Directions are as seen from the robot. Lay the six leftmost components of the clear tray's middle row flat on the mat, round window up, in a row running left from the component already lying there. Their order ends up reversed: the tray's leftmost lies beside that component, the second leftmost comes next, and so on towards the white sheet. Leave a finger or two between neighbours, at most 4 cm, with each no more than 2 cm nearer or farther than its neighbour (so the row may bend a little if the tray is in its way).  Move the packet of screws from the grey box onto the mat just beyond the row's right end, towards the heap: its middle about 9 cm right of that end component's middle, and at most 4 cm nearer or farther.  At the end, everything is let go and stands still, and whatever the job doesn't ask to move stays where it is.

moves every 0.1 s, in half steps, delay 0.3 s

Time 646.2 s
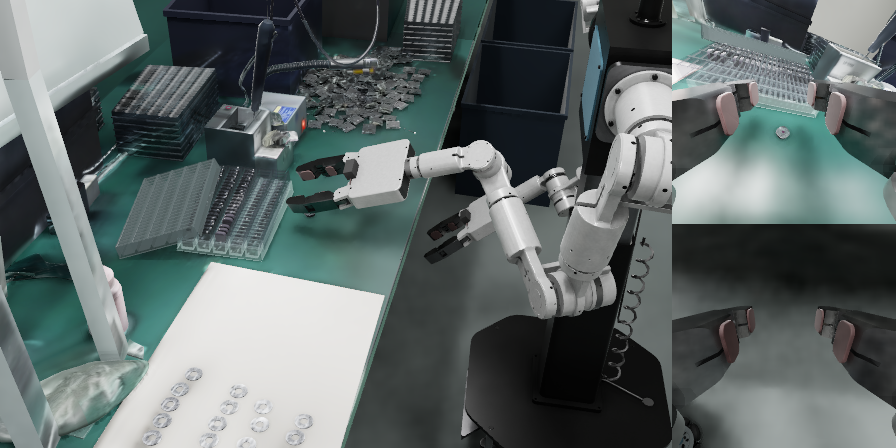C536 R577900771427567515520499598101e710772723 L479773660412540528520478595089e606775567 E500528

L488470502487500496500e452470524
L489470504489502496500e445468519
L488468502490502500500
L494484501
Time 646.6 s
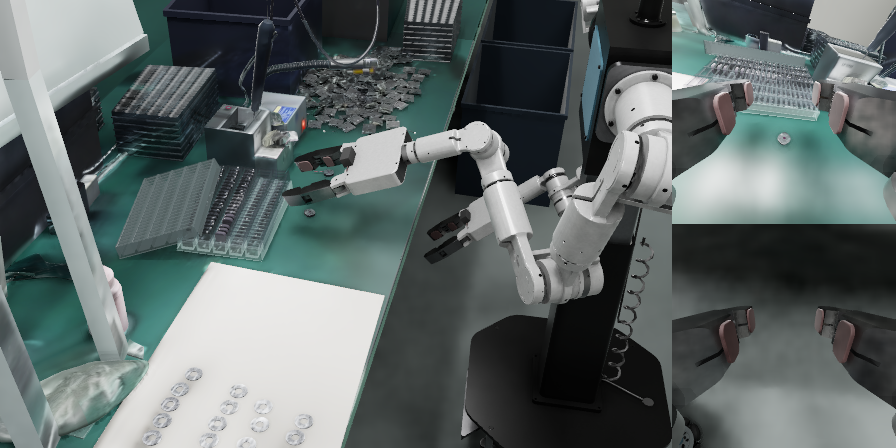C536 R577900771427567515520499598101e710772723 L477768660414544525520485597102e600771572 E500528

L498494500
hold
hold
hold
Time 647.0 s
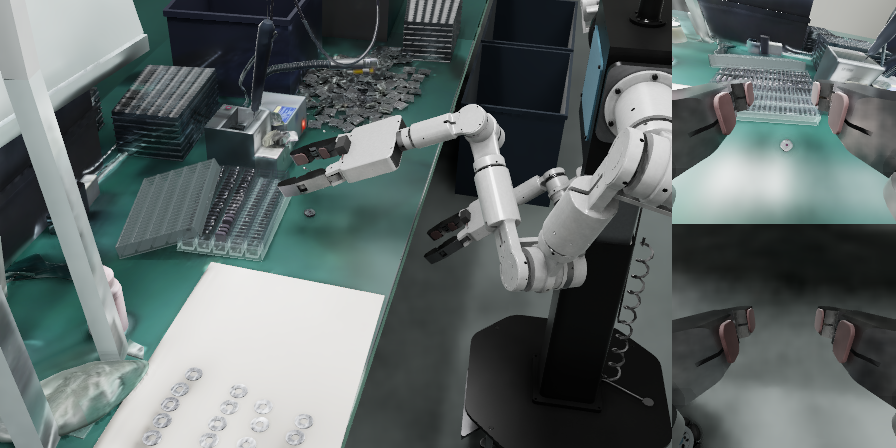C536 R577900771427567515520499598101e710772723 L476764660414545524521490597101e593766575 E500528

L492502502e489496498
L469510500495502497500e464482491
L437514492491502496500e431464481
L410508477491498494500e409446473
L394500458490496492500e398430469
L387488443493494493500e403424464
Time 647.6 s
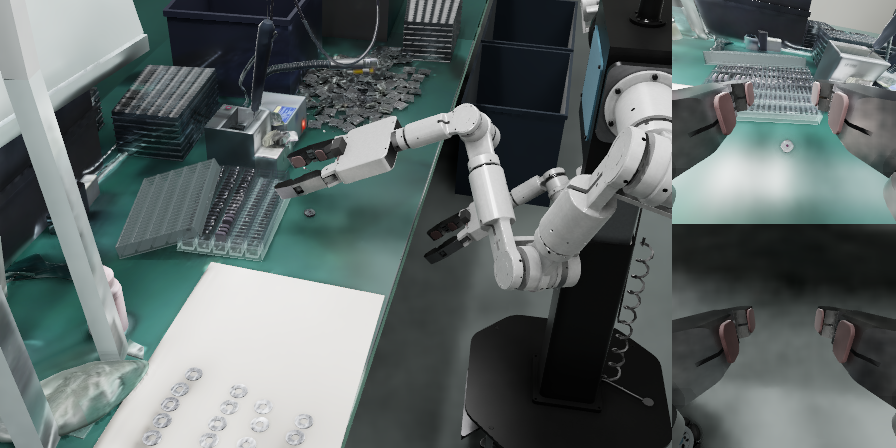C536 R577900771427567515520499598101e710772723 L470767661415548523523493597101e586762572 E500528

L393476434496490493500e416422466
L414472440499490494500e433432473
L447476462499494496500e462456483
L480486482e485482495
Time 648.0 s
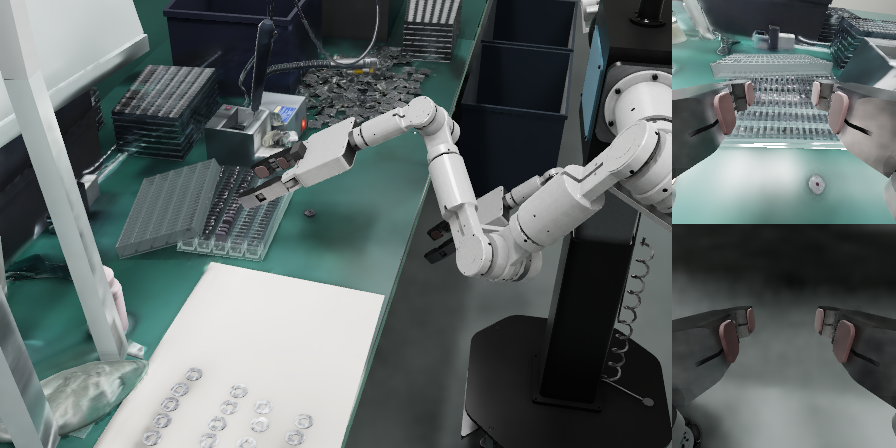C536 R577900771427567515520499598101e710772723 L448767650418555517518496598101e569750567 E500528

L495492497
hold
hold
hold
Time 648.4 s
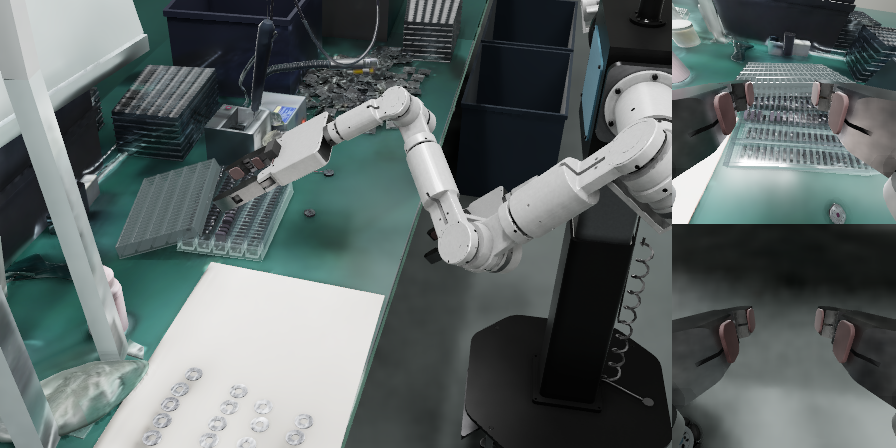C536 R577900771427567515520499598101e710772723 L441763644419556514514495599101e562742564 E500528

L500508500
L500514500
L500514500
L500514500
L500512500
L500510498
L498510500
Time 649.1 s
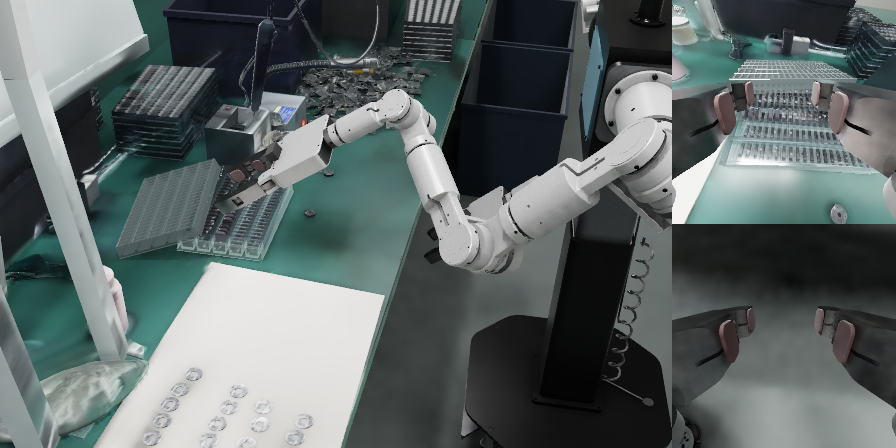C536 R577900771427567515520499598101e710772723 L441766645419556515515496599101e562743563 E500528

L498508500
L500506500
L500506500
L500508500
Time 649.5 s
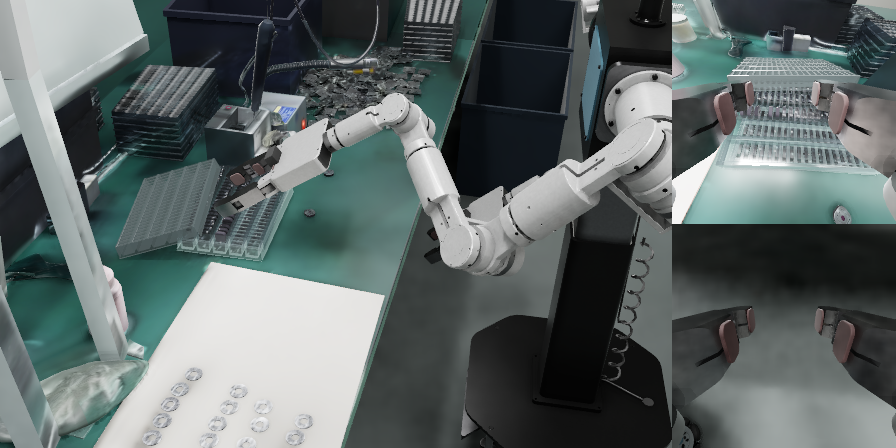C536 R577900771427567515520499598101e710772723 L441768645419556515515496599101e563744563 E500528

L500506500
L500504498
L500504498e509510504
L500506500e509510504
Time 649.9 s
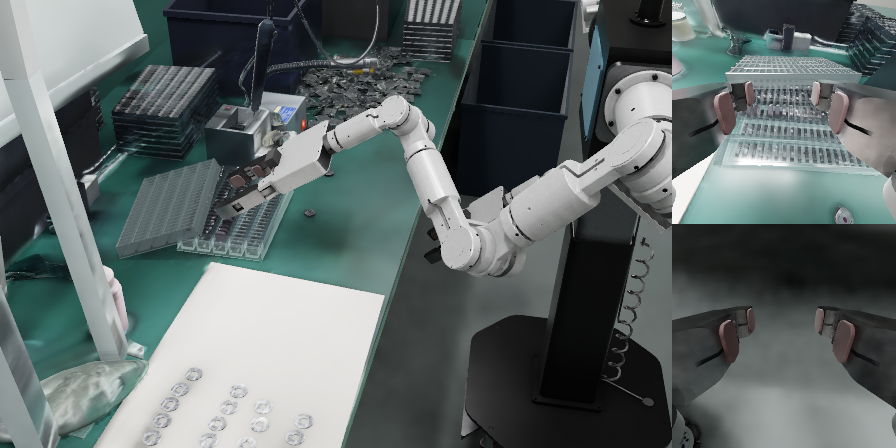C536 R577900771427567515520499598101e710772723 L441769645419556515515496599101e563745563 E500528

L500508502
L500506500
L500504498
L498504500
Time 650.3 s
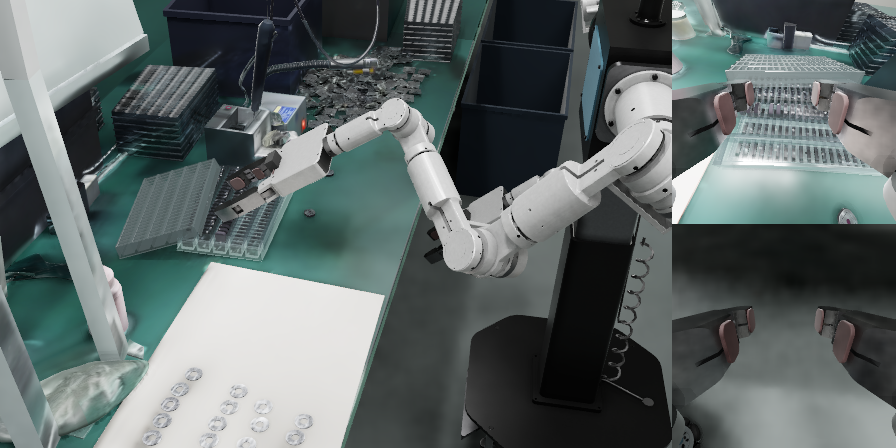C536 R577900771427567515520499598101e710772723 L440771645419556514515496599101e564746563 E500528

L498506500
L500506500
hold
hold
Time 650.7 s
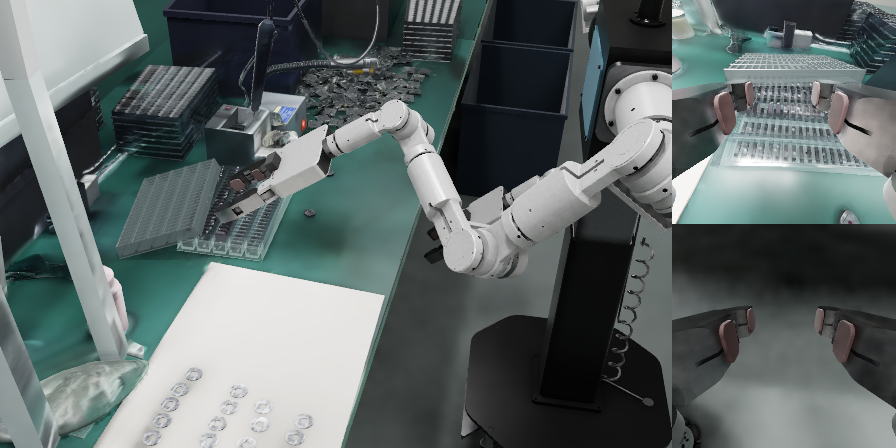C536 R577900771427567515520499598101e710772723 L440772645419556515515496599101e564746563 E500528

hold
hold
L498500498
L497500496
L497500496
L495500497
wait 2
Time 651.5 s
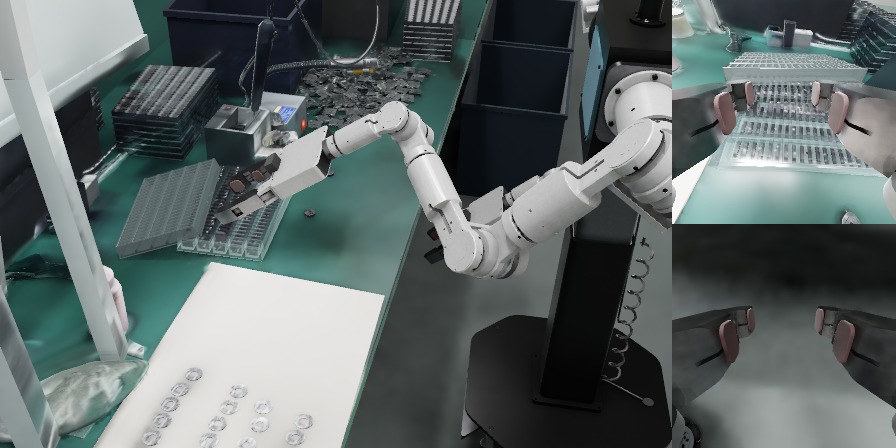C536 R577900771427567515520499598101e710772723 L440772645419556515515496599101e564746563 E500528

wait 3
L498502498
L497504496
L497504496
L498504498
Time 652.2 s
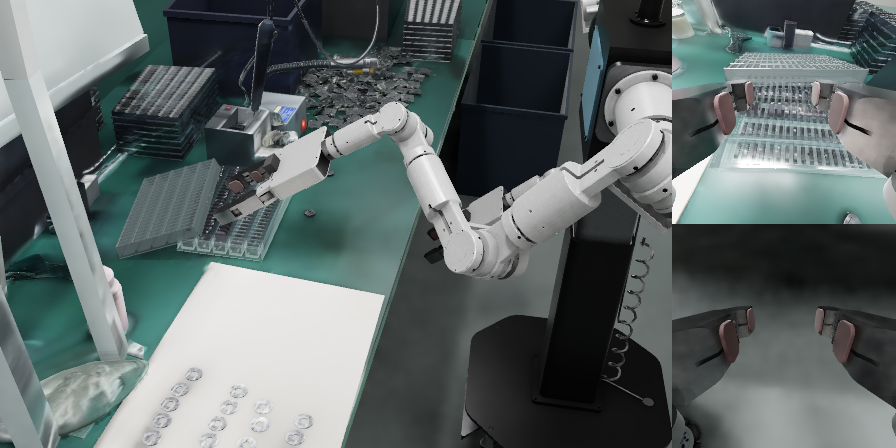C536 R577900771427567515520499598101e710772723 L439772644419556515515496599101e564746562 E500528

L500502498
L500504498
L500506500
L500506500
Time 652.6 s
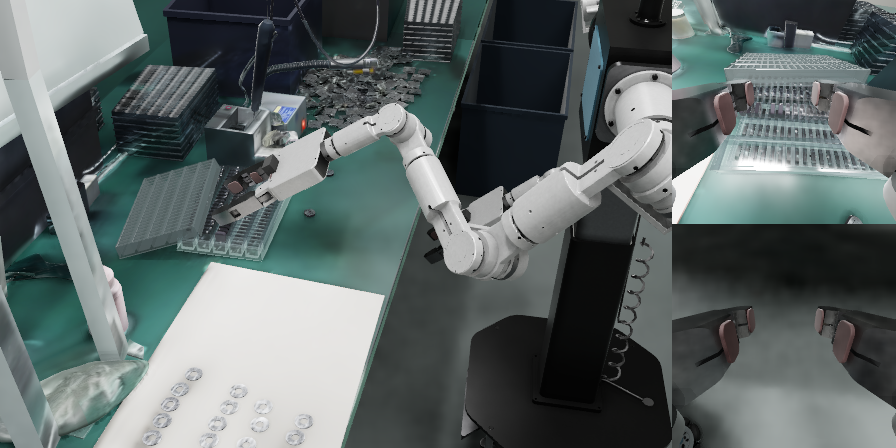C536 R577900771427567515520499598101e710772723 L439773644419556514515496599101e564747562 E500528

hold
L500504500
L500506500
L500506500
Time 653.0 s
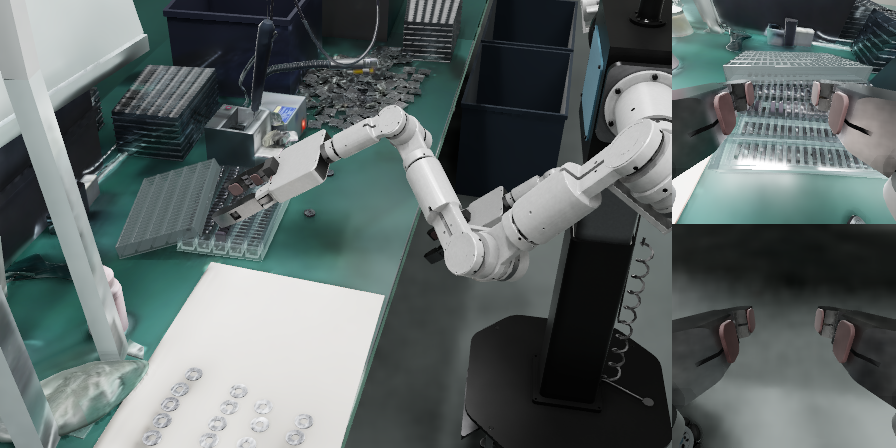C536 R577900771427567515520499598101e710772723 L439774644419556515515496599101e565747562 E500528

hold
L500504500
L500506500
hold
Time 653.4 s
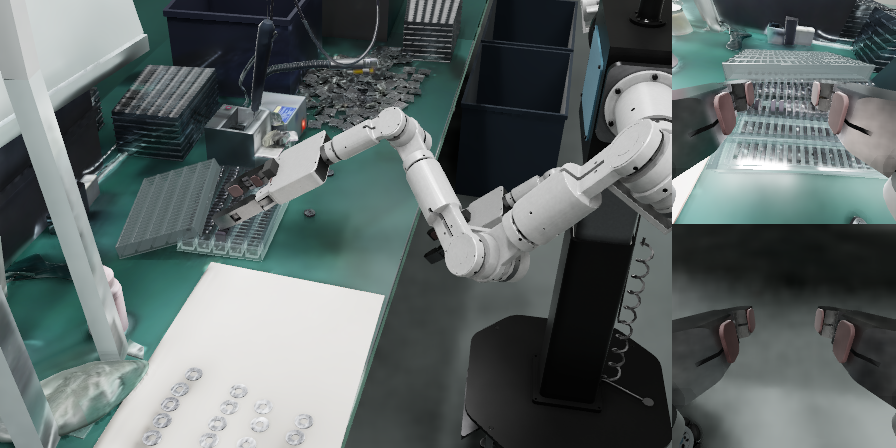C536 R577900771427567515520499598101e710772723 L439775644419556515515496599101e565747562 E500528

hold
hold
hold
L496502501502500498500
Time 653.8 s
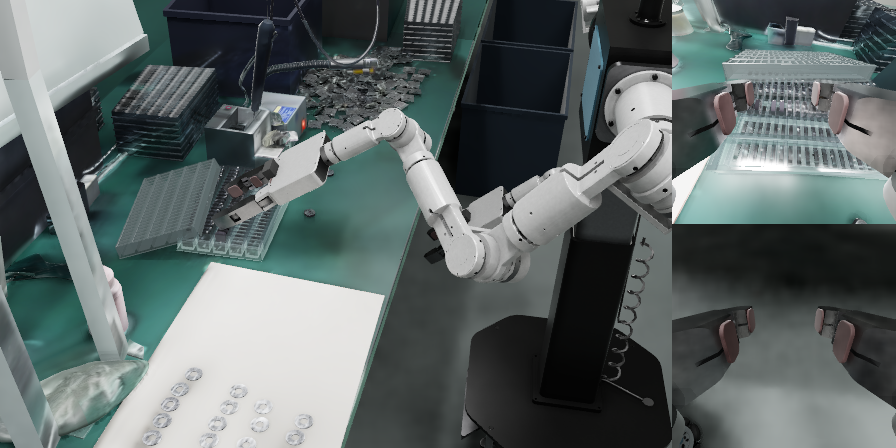C536 R577900771427567515520499598101e710772723 L439775643418556515515496599101e565747562 E500528

L495502503499500494500
L496500503499500494500
L496498503501500494500
L496500501499498494500
L494498501499498494500
L494500501498500492500
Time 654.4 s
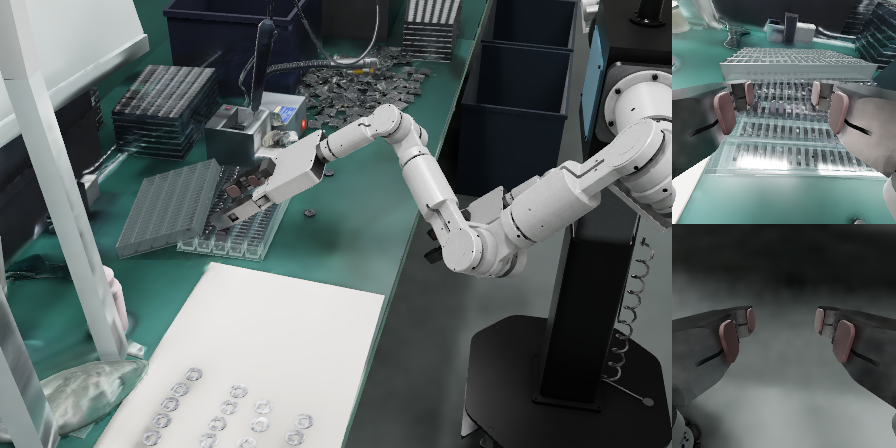C536 R577900771427567515520499598101e710772723 L438775644421559515515496599102e563744563 E500528

L496500501498500492500e480472500
L496498503e484480493
L494498501
hold
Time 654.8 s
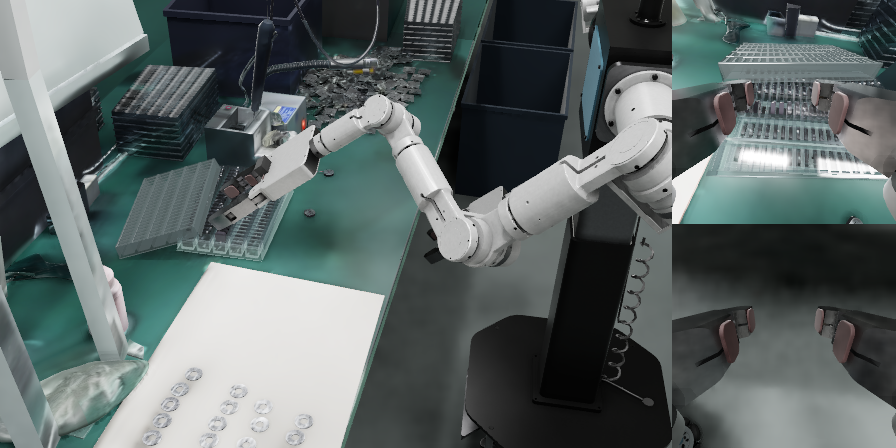C536 R577900771427567515520499598101e710772723 L437776644424564514514496599102e561740565 E500528

L498502498
hold
hold
L502500500
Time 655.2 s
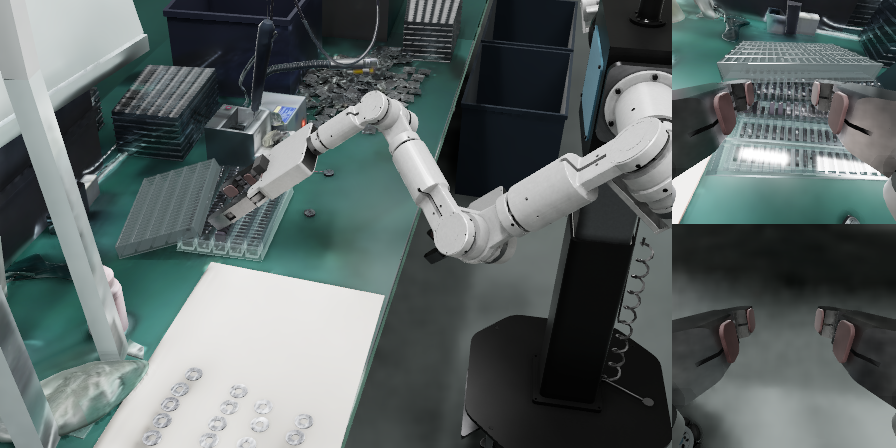C536 R577900771427567515520499598101e710772723 L436776644424564513514496599101e559738565 E500528

L504498499
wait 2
L498502500
L496504501
hold
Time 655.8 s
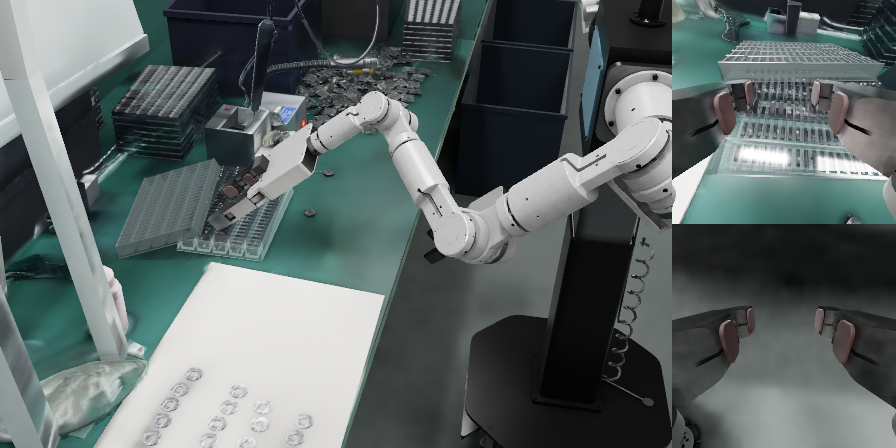C536 R576900771427567515520499598101e710772723 L436776644424564513514496599101e559738565 E500528

hold
L502498500
L504498499
hold
Le496498491
L500500500e496496491
L496502501
L498502500
hold
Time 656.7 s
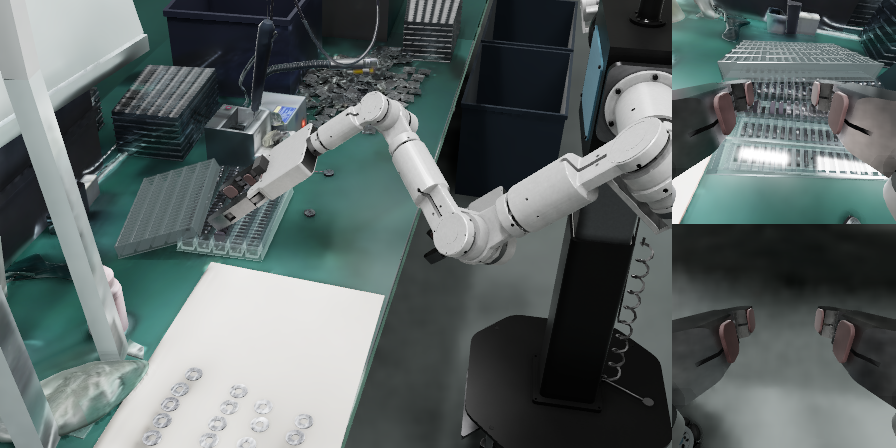C536 R576900771427567515520499598101e710772723 L436776644425564513514496599101e559738565 E500528

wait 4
L502498500499500494500
L504498501498500488500
L500494500499500494500
L498494500
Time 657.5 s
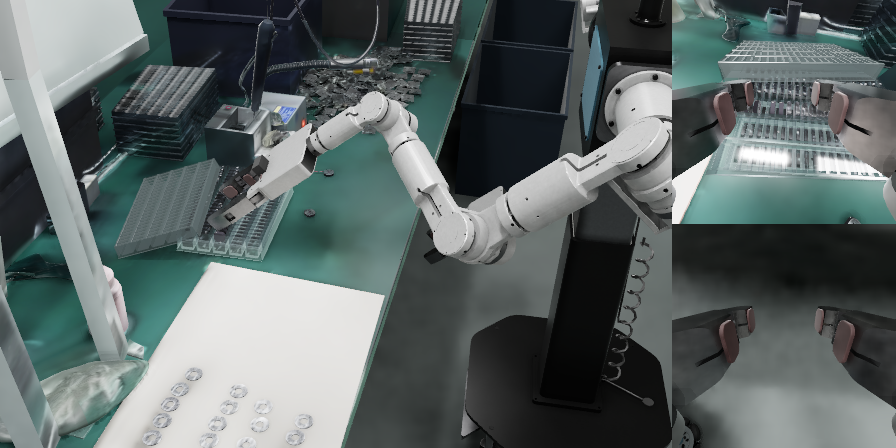C536 R576900771427567515520499598101e710772723 L436776644426565513514497599101e559737565 E500528

L498500500
L498502500
hold
hold
